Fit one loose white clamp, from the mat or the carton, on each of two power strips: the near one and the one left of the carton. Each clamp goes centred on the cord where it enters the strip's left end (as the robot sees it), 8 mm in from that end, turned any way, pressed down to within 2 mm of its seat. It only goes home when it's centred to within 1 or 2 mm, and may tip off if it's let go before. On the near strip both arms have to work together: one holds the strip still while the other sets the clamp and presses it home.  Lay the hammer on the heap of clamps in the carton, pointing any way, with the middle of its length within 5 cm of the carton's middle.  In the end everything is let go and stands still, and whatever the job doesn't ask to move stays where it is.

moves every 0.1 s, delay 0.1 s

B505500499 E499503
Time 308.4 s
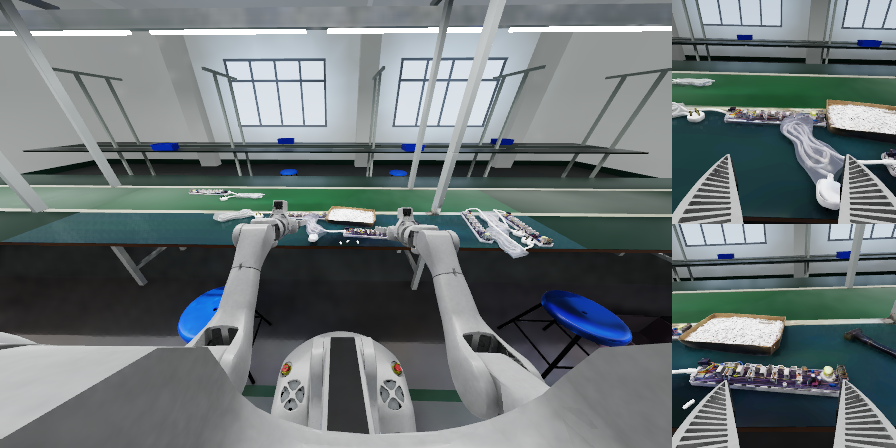C531 R563615441500545590600504498119e552591285 L448607444502544590600496500119e438590287 E500530

B510500499
B515500499
B519500499
B520500499
B521500499
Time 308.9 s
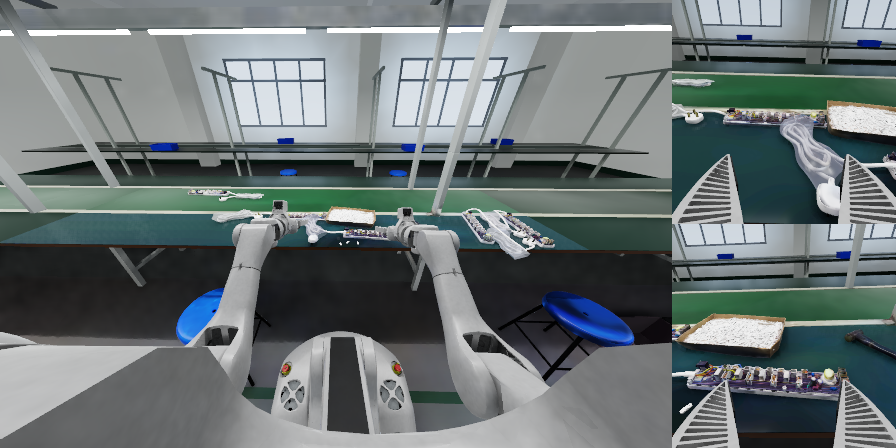C530 R564620439499545590600504499119e553596283 L448612442501544590600496500119e439595284 E500530

B521500500
B521500500
B521500499
B521500499
B521500500
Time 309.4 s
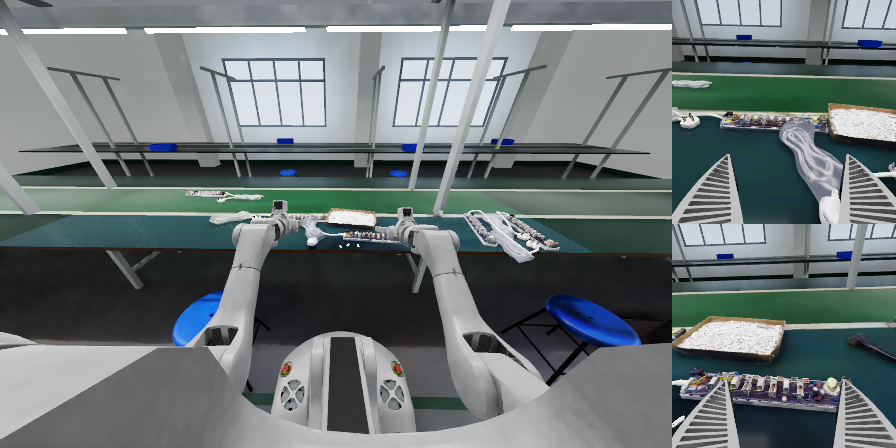C531 R563618443501545590600504497119e550594286 L448609447503544590600496499119e436593290 E500530

B521500500
B521500499
B521500499
B521500499
B521500499
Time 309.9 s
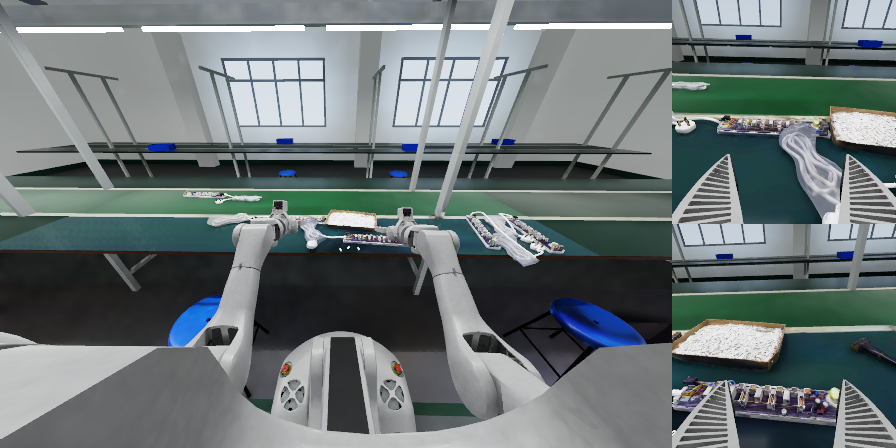C530 R563617443499545590600504499119e553593287 L448608446501544590600496500119e438592288 E500530

B521500499
B521500500
B521500500
B521500500
B521500499
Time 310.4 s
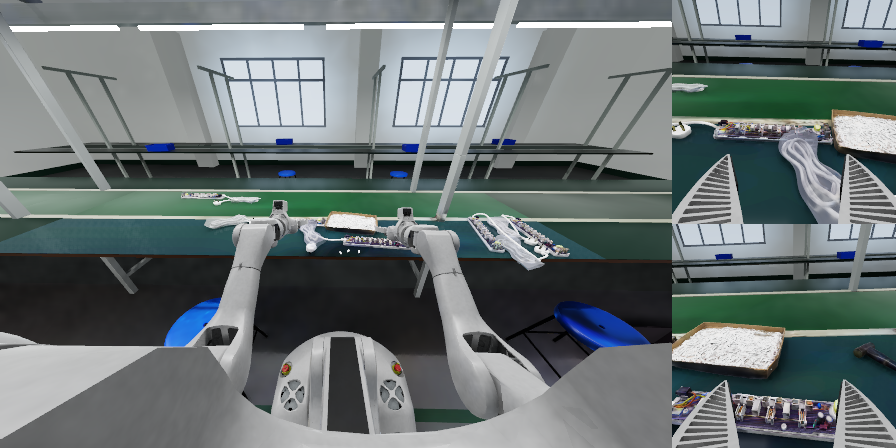C530 R562616441500545590600504498119e550592284 L447607444502544590600496500119e436591287 E500530

B521500499
B521500499
B521500500
B521500500
B521500499
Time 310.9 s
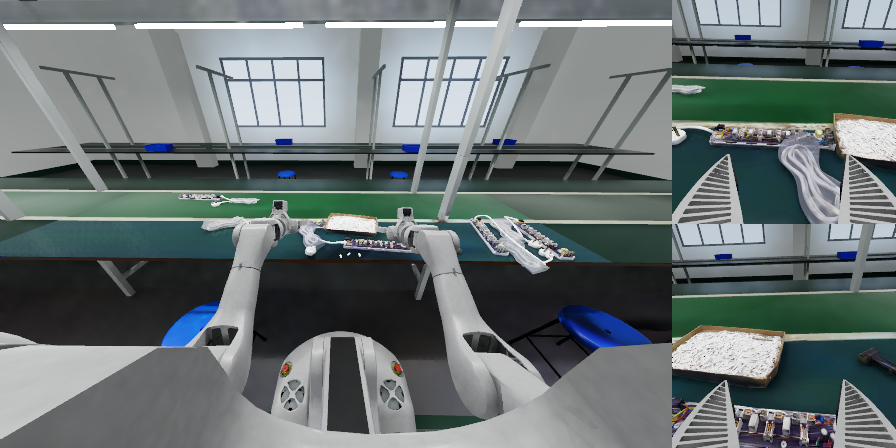C530 R560614444499545590600504499119e549590288 L444606447501544590600496501119e435589289 E500530

B521500499
B521500499
B522500500
B522500500
B521500499
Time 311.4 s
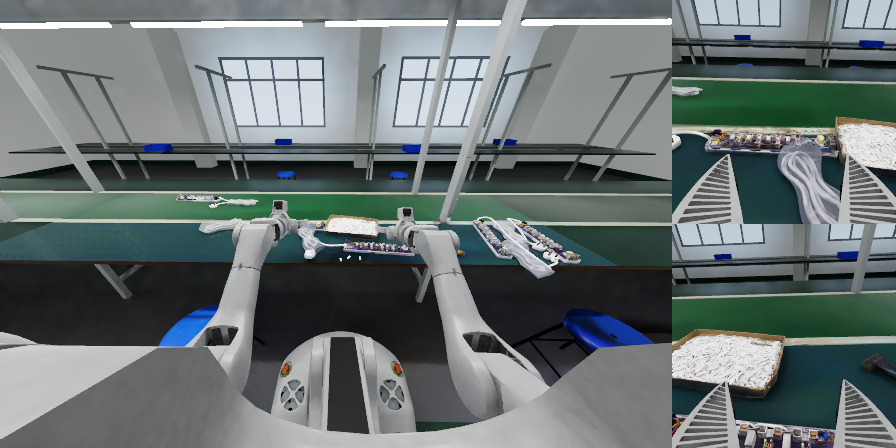C530 R564615444501545590600504497119e551591287 L448607448503544590600496499119e436590291 E500530

B521500499
B521500500
B521500500
B521500499
B521500499
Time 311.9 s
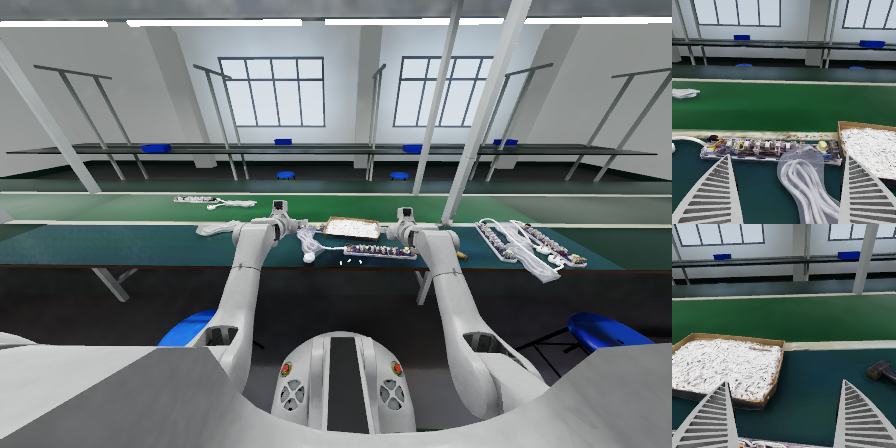C531 R562620440499545590600504499119e552596283 L446611442501544590600496501119e437594284 E500530

B521500500
B521500500
B521500499
B521500499
B521500499
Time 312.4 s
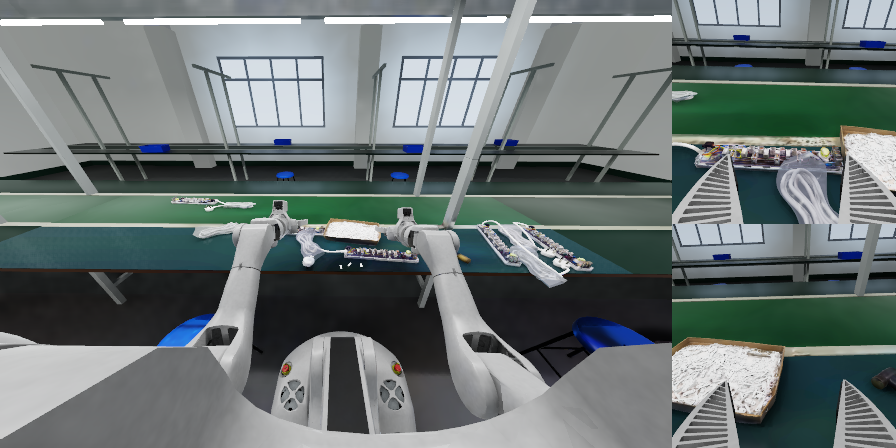C530 R564616442499545590600504499119e554592285 L448608444501544590600496500119e439591286 E500530

B521500500
B521500500
B521500499
B521500499
B521500500
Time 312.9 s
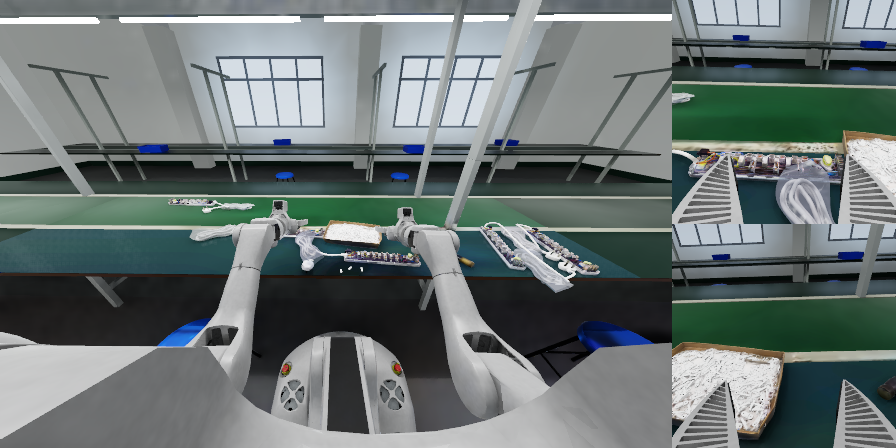C531 R563620439500545590600504498119e552596282 L448612442502544590600496500119e437595285 E500530

B521499500
B521499499
B521499499
B521499499
B521499499
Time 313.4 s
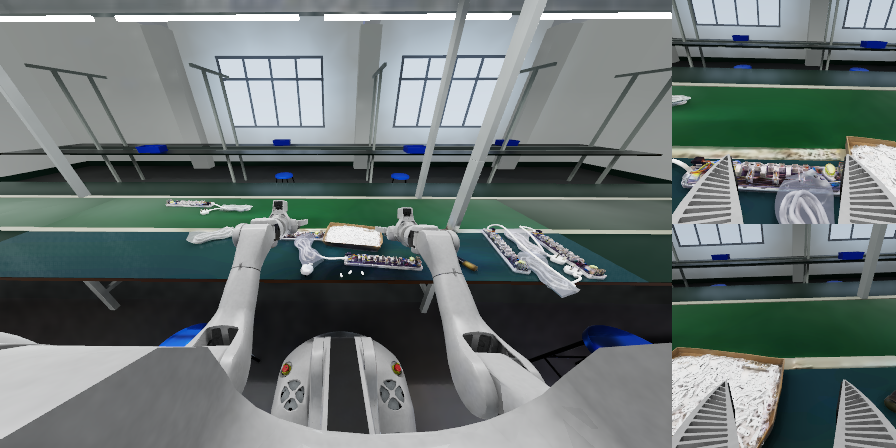C530 R563614442500545590600504497119e551590286 L448605446503544590600496499119e436589289 E500530

B521499500
B521499500
B521499500
B521499500
B521499499
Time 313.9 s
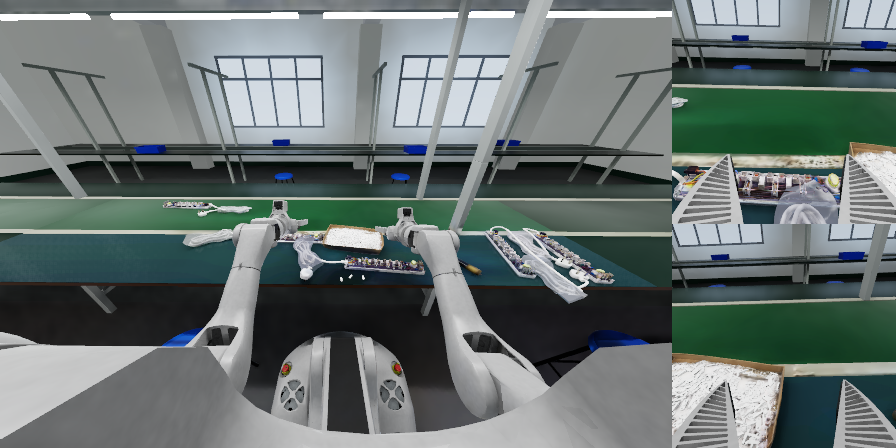C530 R569616441500545590600504498119e558592284 L454608444502544590600496500119e443591286 E500530

B522499499
B522499499
B521499499
B521499500
B521499500
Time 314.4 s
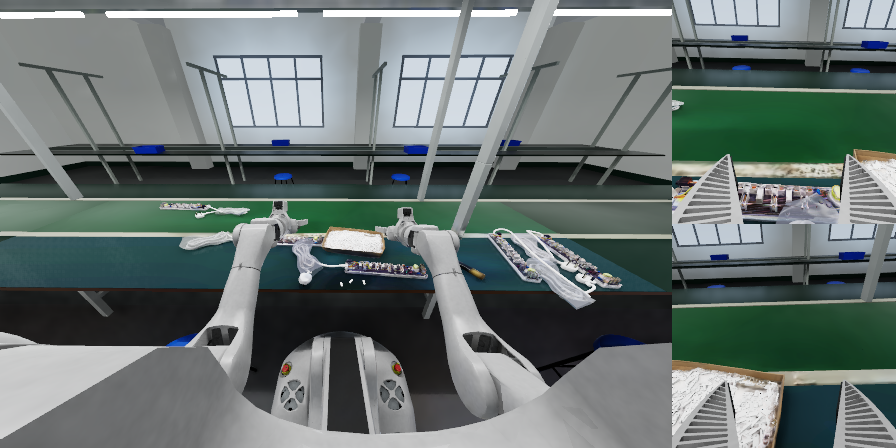C530 R560613439499545590600504499119e549589282 L445605441501544590600496500119e435588284 E500530

B521499499
B521499499
B521499499
B521499500
B521499500
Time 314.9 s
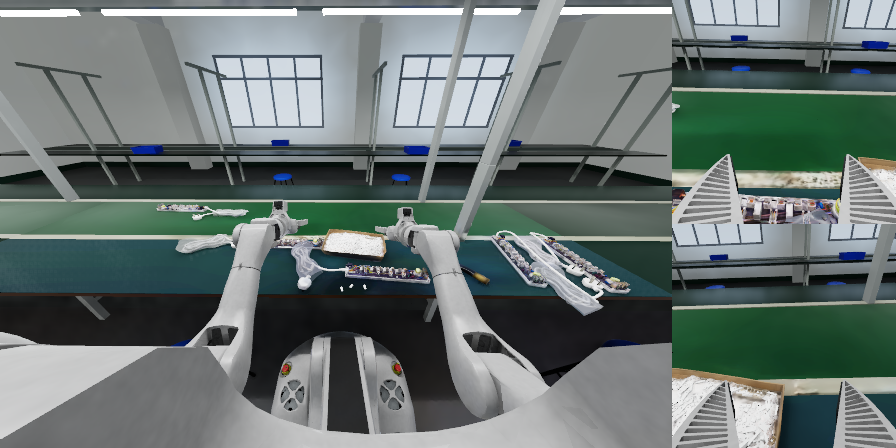C531 R563618443499545590600504499119e552594286 L447609445501544590600496500119e438592288 E500530

B521499499
B521499499
B521499499
B521499500
B521498500
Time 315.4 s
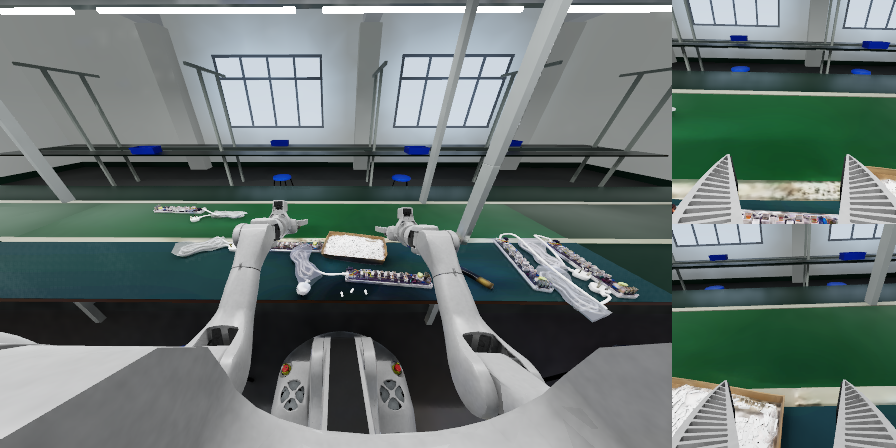C530 R565618437500545590600504498119e553594281 L449610441502544590600496500119e439593283 E500530

B521498499
B521498499
B521499500
B521499500
B521499499
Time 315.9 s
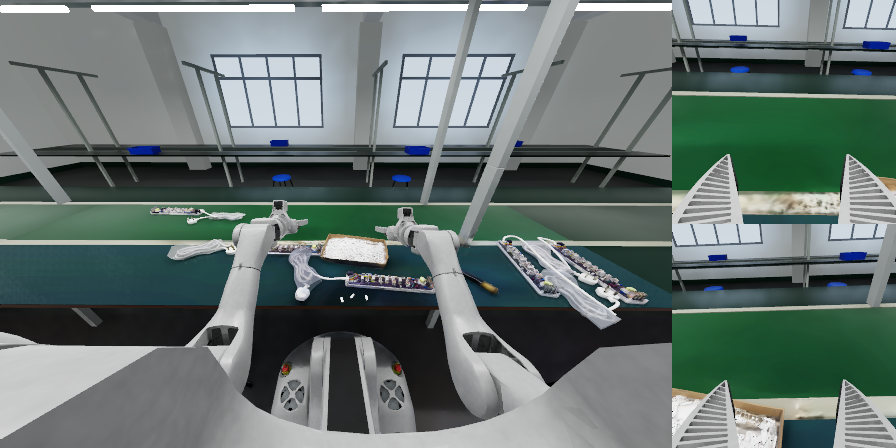C530 R562614438500545590600504498119e550590282 L446606441502544590600496500119e436589284 E500530

B522499499
B522499500
B522499500
B521499499
B521498499
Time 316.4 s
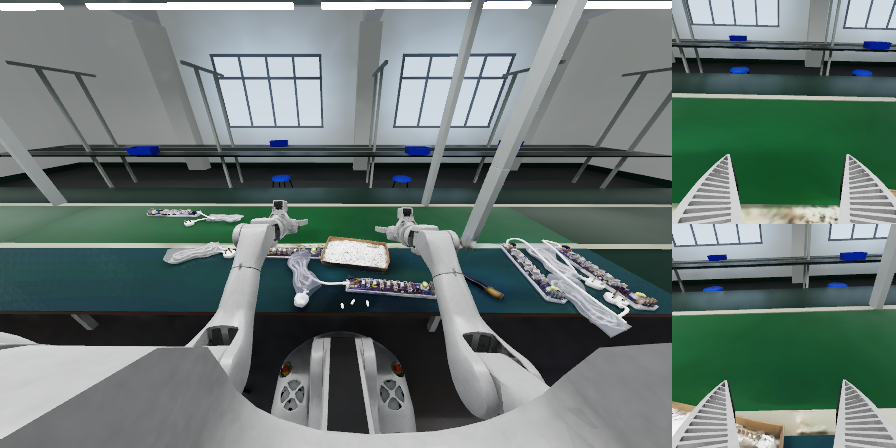C531 R563619441499545590600504499119e552595284 L447611443501544590600496500119e437594286 E500530

B521498499
B521498500
B521499500
B521499499
B521499499
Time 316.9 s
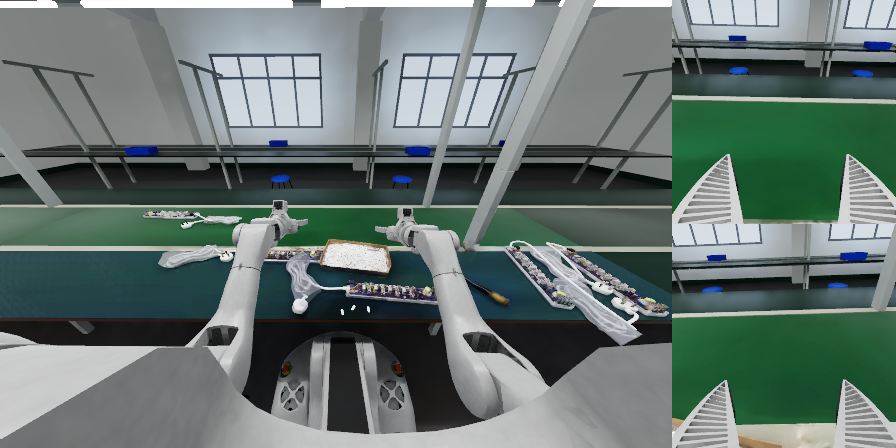C530 R564616442500545590600504498119e553592285 L449608445502544590600496500119e438591287 E500530

B521499499
B521499500
B521499500
B521499499
B521498499
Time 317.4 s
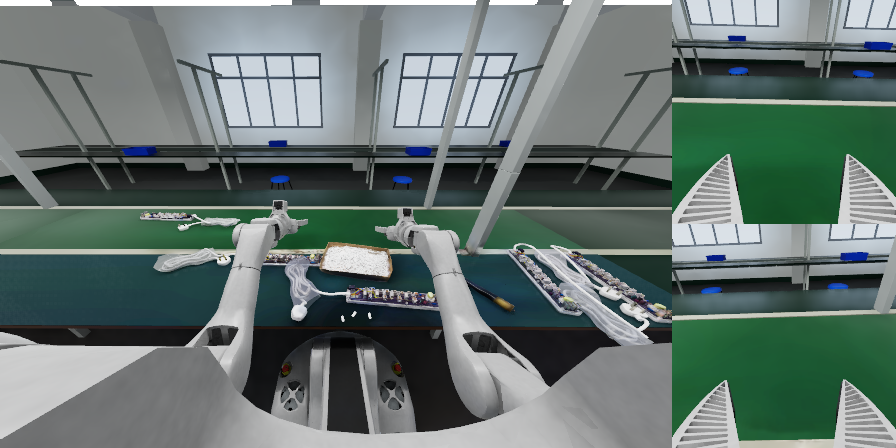C530 R561620444499545590600504499119e552596287 L446611445501544590600496501119e437595288 E500530

B521498499
B521498500
B521499500
B521499499
B521499499
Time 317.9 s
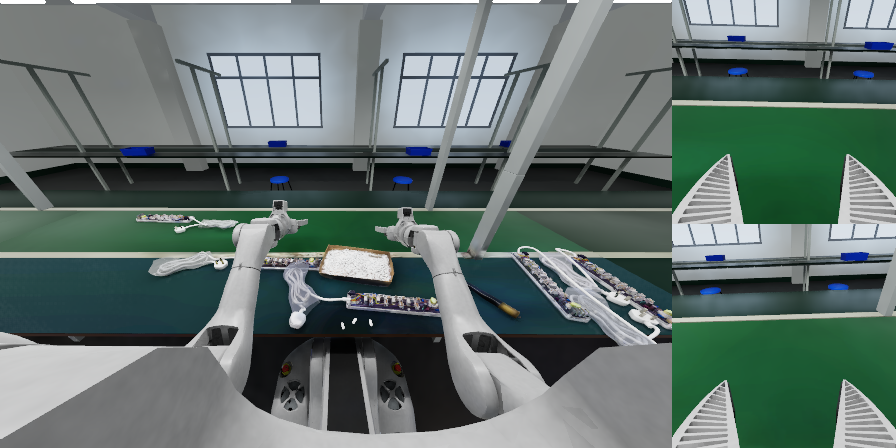C531 R563617439500545590600504498119e551593282 L448608442502544590600496499119e436592285 E500530

B521499499
B521499500
B521499500
B521498499
B521498499
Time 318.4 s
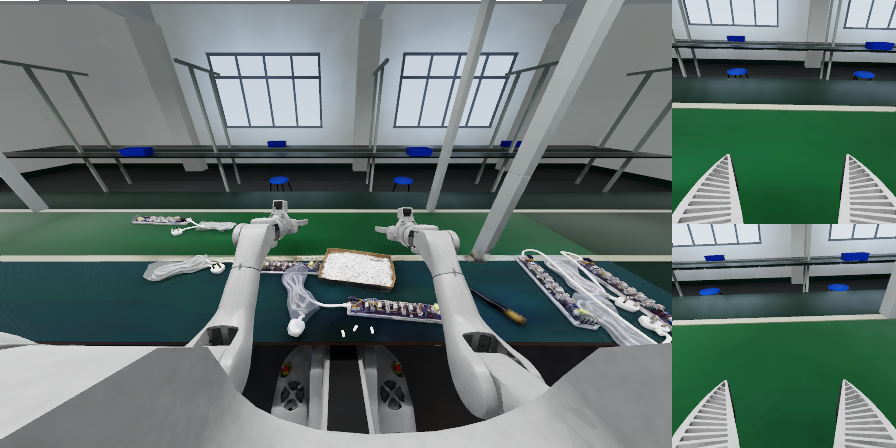C530 R565617441499545590600504499119e555593284 L450608444501544590600496500119e440592286 E500530

B521498500
B521499499
B521499499
B522499500
B522499500
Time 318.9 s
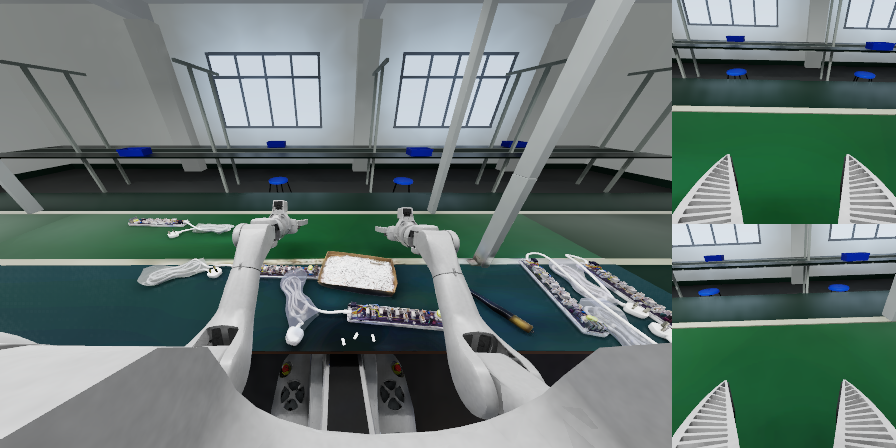C531 R563617440499545590600504499119e553593284 L448609442501544590600496501119e438592285 E500530

B522499500
B521499499
B521498499
B516498499
B511498500
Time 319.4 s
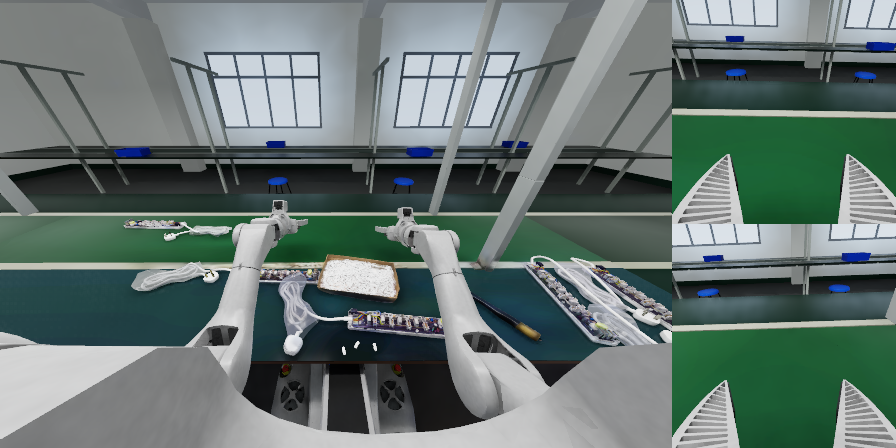C531 R565620438499545590600504498119e554596281 L450611441502544590600496500119e440595283 E500530

B507499500
hold
hold
hold
hold
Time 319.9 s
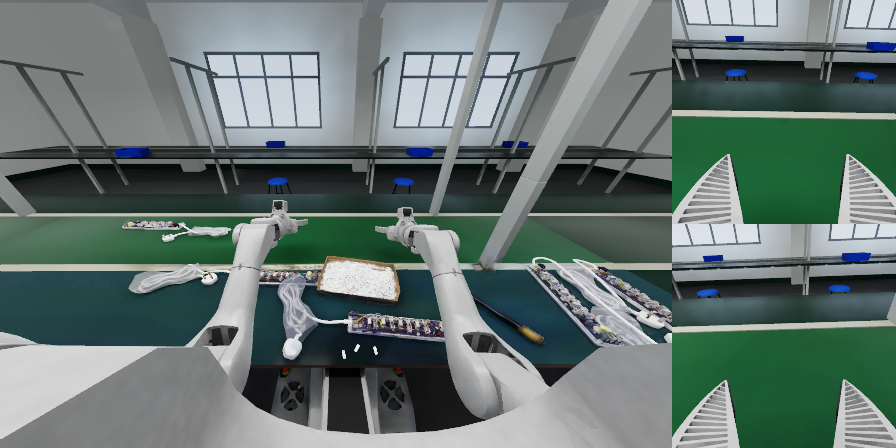C530 R563615442500545590600504498119e552591285 L447607445502544590600496500119e437590287 E500534

hold
E500589
E500589
E500543
E500507
hold
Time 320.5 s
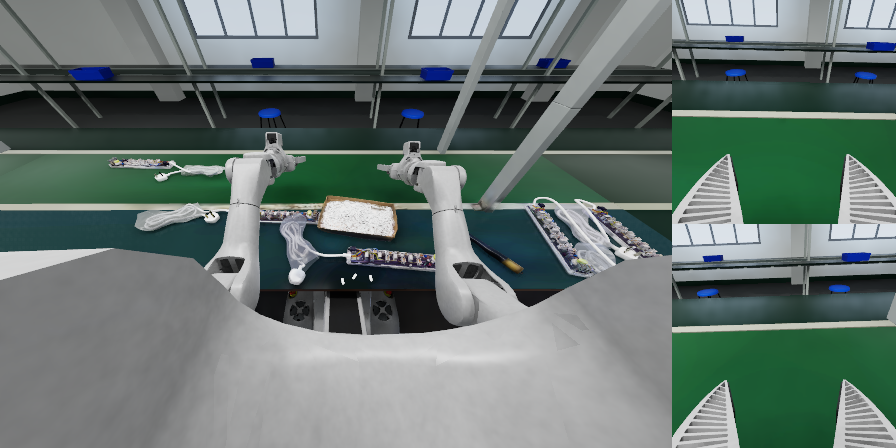C548 R562613440499545590600504499119e553590283 L447605442501544590600496501119e437588284 E500548

hold
R501501493499497499469 L504502492497504502460
R501501486498494498469 L509503485495507503460
R503504470495489495488 L516506468489514507460
R503505458492484493500 L524508455485520509460
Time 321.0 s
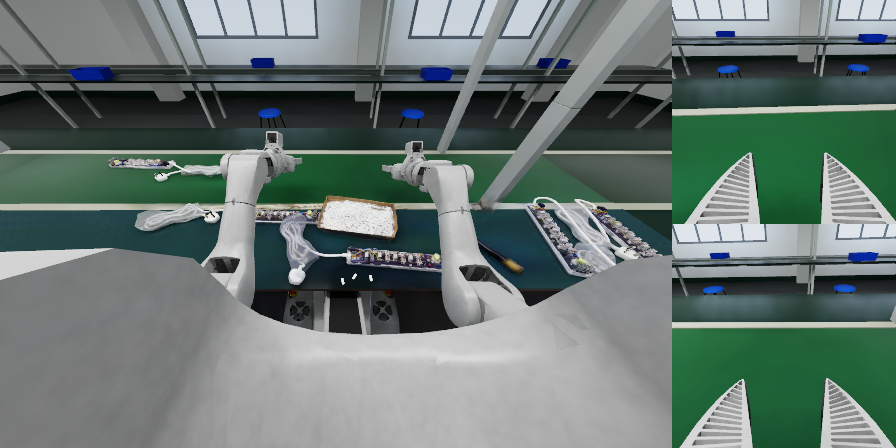C548 R562613434492547588600502508086e560591280 L453607435510551585599500489065e431585285 E500548

R507507452491482491500 L520506450484522511460
R509506450492481491500 L519505449483523512480
R510506449492481491500 L516504450483522513495
R512506450491482491500 L515507440480526516500e419384532
R513506451491482491500 L513512425476530519500e435369538
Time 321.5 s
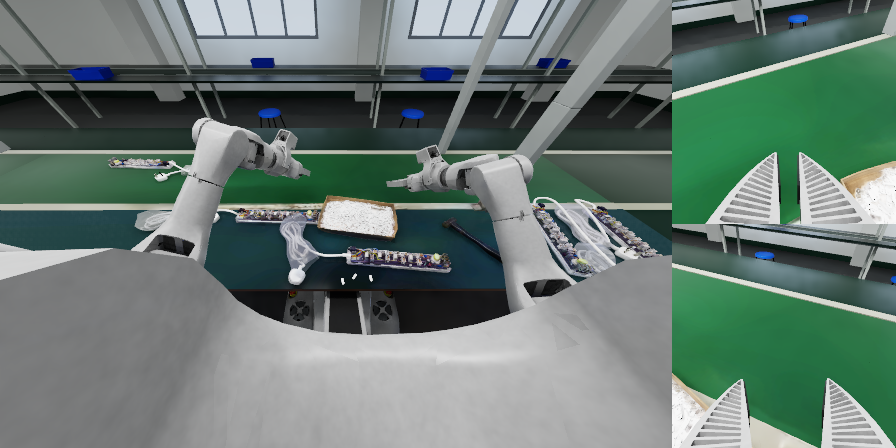C548 R563615409471561574590492542087e587589273 L472609416530570565588506453020e410565293 E500548

R513505451492482490500 L504512418473530521500e455363541
R512504451493482490500 L494507421474529521500e479368541
R510503451492481491500 L490496435477526519500e503385539
R509504450492481491500 L503490441482514515500e518411532
R511503451492482491500 L517486447488503512500e526434527
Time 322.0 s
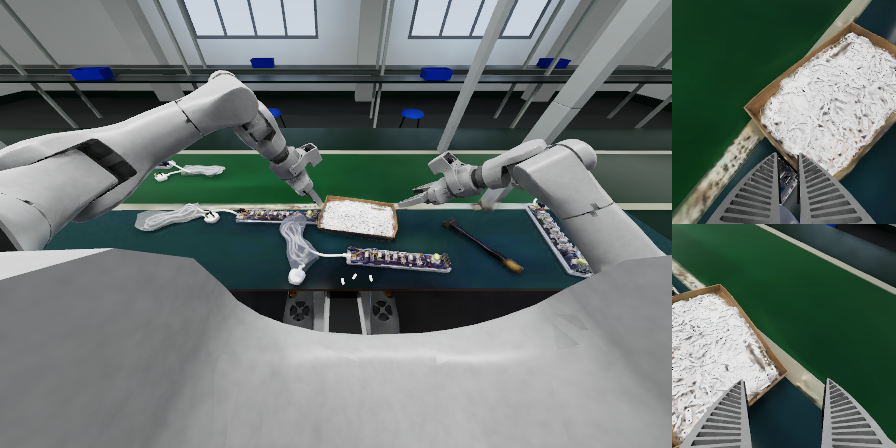C548 R567616385460575552570488571087e612576265 L484619381529594520559499419020e403527309 E500548

R509505450492481491500 L524494445492495511500e530455523
R509504451492481491500 L531500437492489511500e533461521
R508505449492481492500e527460488 L536504429492485511500e540461522
R508504450492481492500e523460489 L537506421491482513500e547461522
R509507448491481491500 L534507417490480515500e556461522
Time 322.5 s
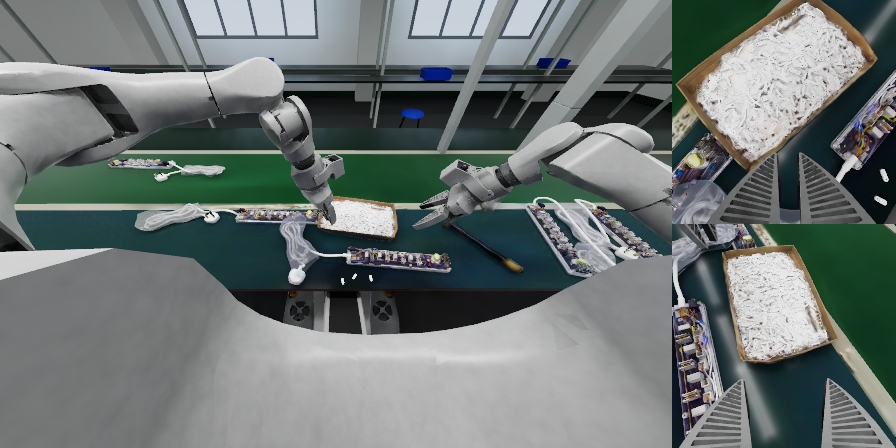C548 R570618359458587527540491591087e626560259 L498620357518598510567495426020e416510318 E500548

R508505449491481491500 L531509418490480516500e568454519
R507511453492481492500 L528512428492482515500e574457514
R508516457493483492500 L530511447497487511500e570469507
R506521471496491495500 L522521470500495505500
R503525483498497498500e501501490 L512531485
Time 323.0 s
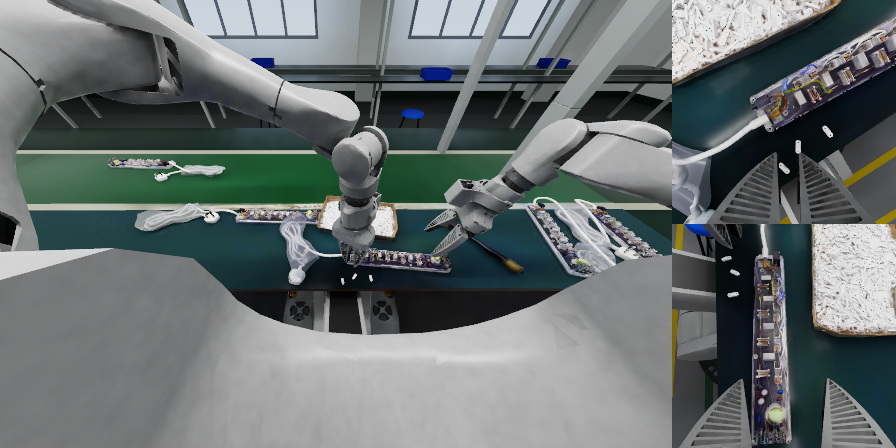C548 R573623338465594505512499599087e630550256 L512628325498600499584501446020e442497324 E500548

R500521492e500500493 L506527491e521503502
R501514497 L503518496e520493499
R500507498 L503504504
L502500503
L501500502
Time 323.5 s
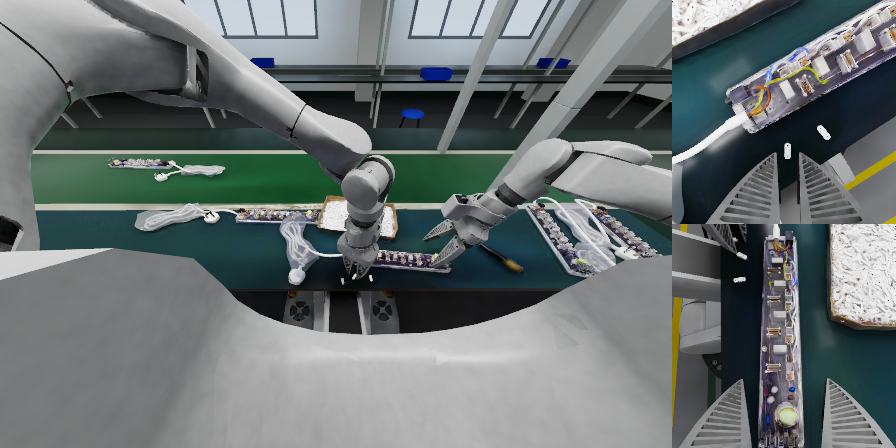C548 R573629336466594505512499599087e631550253 L513637323498600498584501445020e450497325 E500548

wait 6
R500503498
R500507496
R500508497 L501503501e513489496
R501508499 L502507502e517489496
R501508501 L503505504
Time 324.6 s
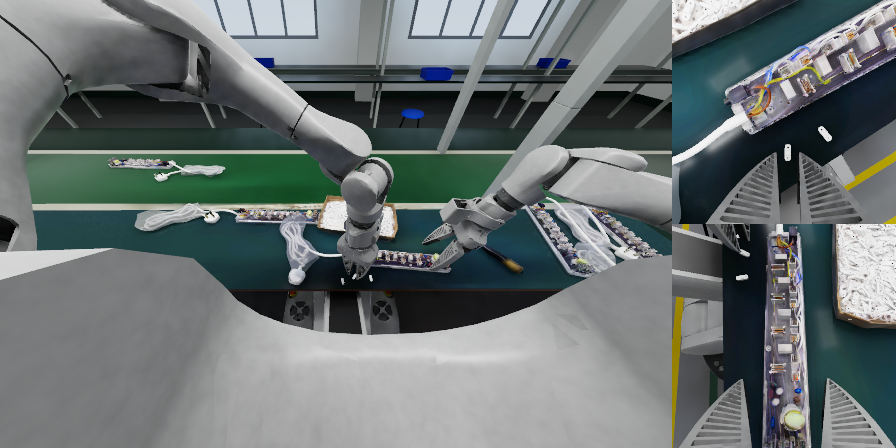C548 R573632335465594504512500599087e630551252 L513638323498600499584501445020e452496324 E500548

R501509500 L501506501
R502507503 L500507500
R502506504 L500507498e509498499
R502506505 L500506498e510496498
R502506505 L501503500
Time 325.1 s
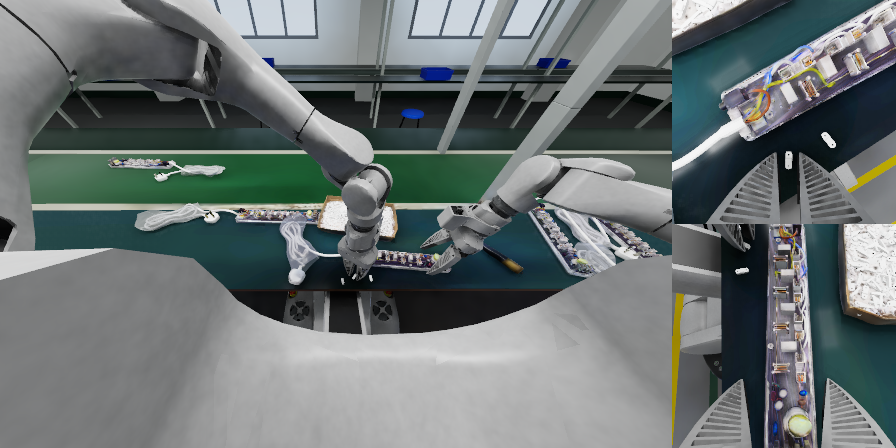C548 R573637334465594503512501599087e630552252 L513641324498600499584501445020e456496324 E500548

R502506505 L501503500
R502506504 L501502499
R502506505 L500502498
R501506504 L500502498
R502502505 L500501499
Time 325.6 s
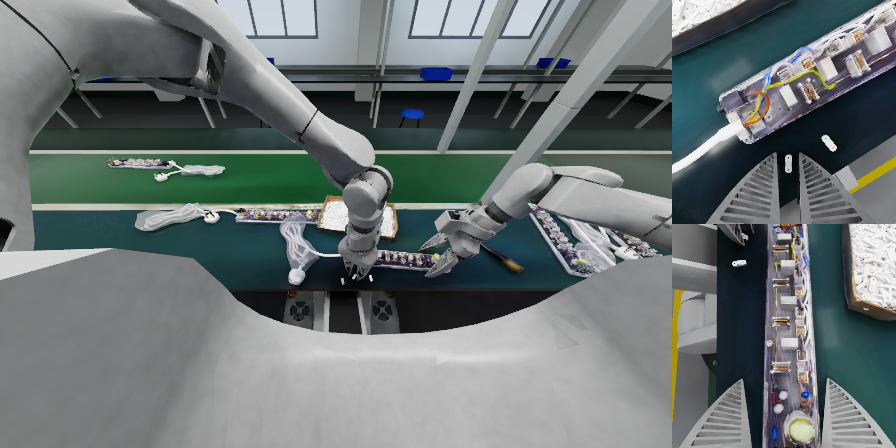C548 R573641334465594503512501599087e630553252 L514642324498600499584501445020e457495324 E500548

R502499505
R502499504
R502499504
R502499504
R502499503
R501500502
hold
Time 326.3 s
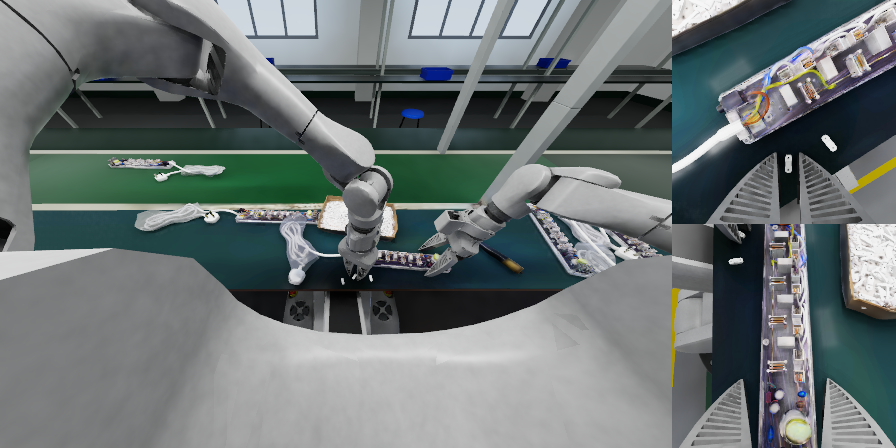C548 R573641334465594504512500599087e630553252 L514642324498600499584501445020e457495324 E500548

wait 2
L500501499499500500495
L500501499499500500495
L499501499499500500493
L499501497499500500494
L499501497499500500495
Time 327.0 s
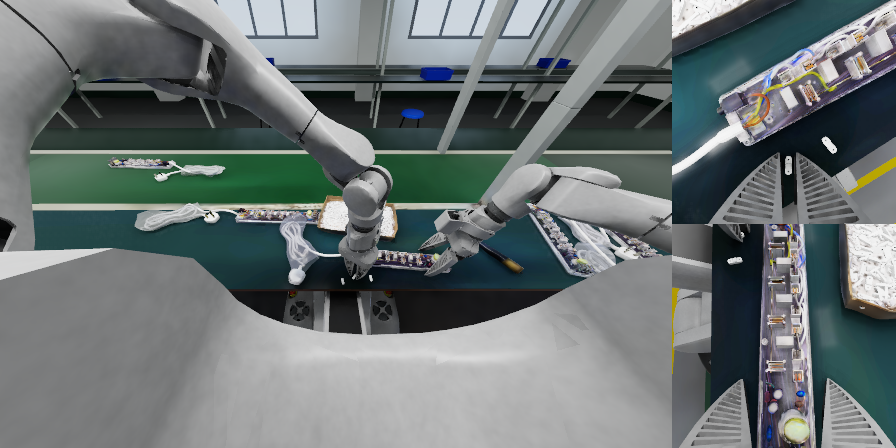C548 R573641335466594504512500599087e630553252 L514642324498600499584501446009e457496324 E500548

L500500497499500500495
L500500497499500500495
L500500498499500500495
L500500498500500500495
L500500498500500500495
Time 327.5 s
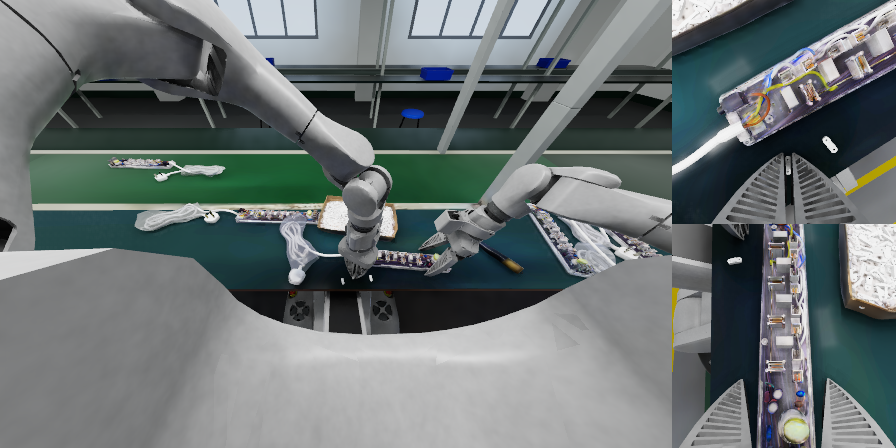C548 R573641335466594504512500599087e630553252 L514642324498600499584501446006e457496324 E500548

L500500498500500500507
L500500498
L500500498
L500500498
L500500498
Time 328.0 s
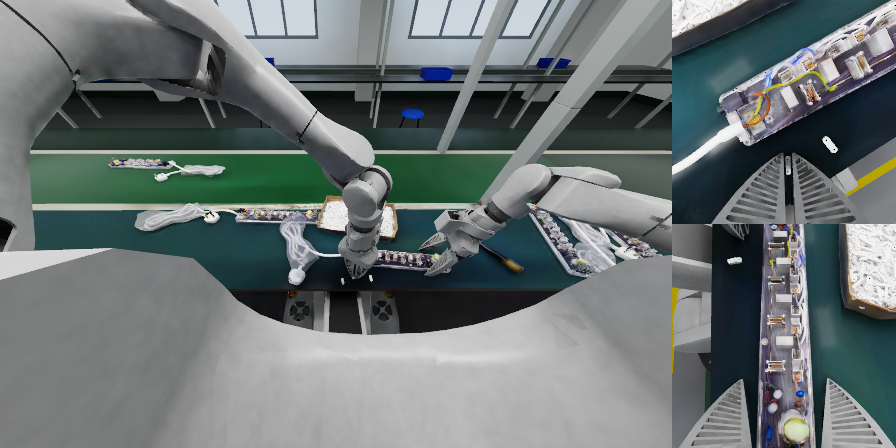C548 R573641335466594504512500599087e630553252 L514642324498600499584501446006e457495324 E500548

L500500498
L500500498
L500500498
R500500500500500501465 L500491498
R500500500500500501465 L500481498
R500500499500500500484 L498468507500504500500
R500499499500500500490 L496460514500508501500
R500499499500500500490 L497470518500518500500
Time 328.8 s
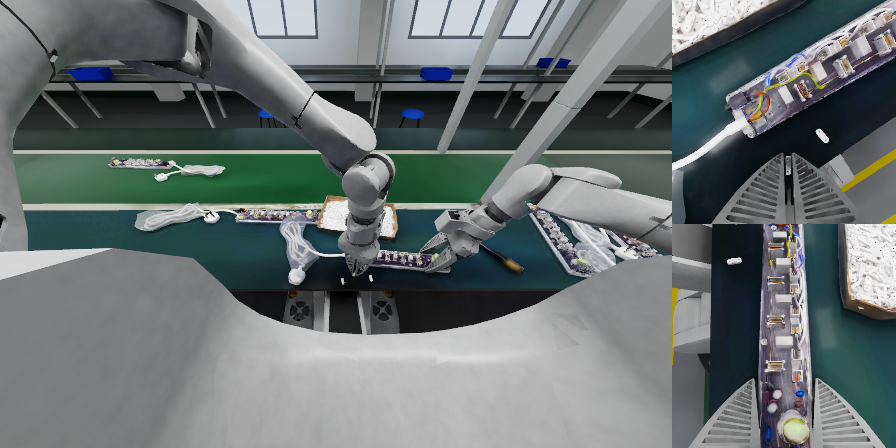C548 R573641335465594505512500599062e630554251 L513632325498600498581500441006e455490322 E500548

R500500500500500500490 L497484518501526500500
L495493516500528501500e505499499
L496497516500529501500
L495501515499529501500
L495503513499528501500
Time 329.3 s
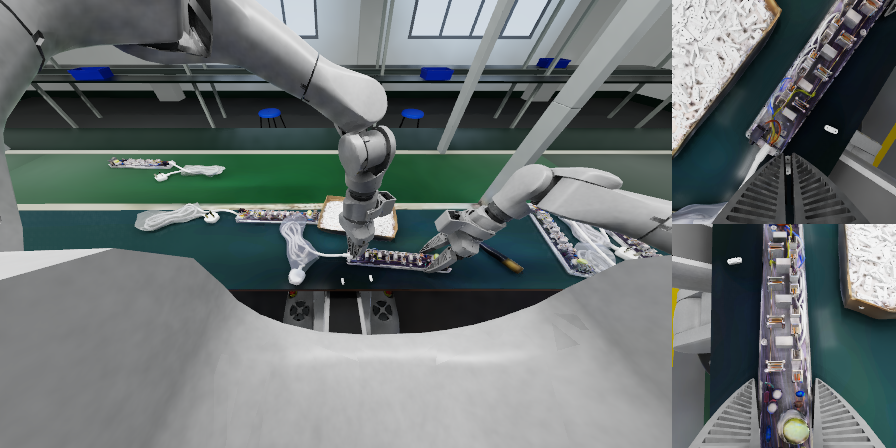C548 R573641335465594505512500599062e630554251 L514627335498600500541501409006e455488322 E500548

L494506511499527501500
L494509509498526501500
L495511503498521501500e504500500
L496510499499518501500e510490496
L504503503501513499500
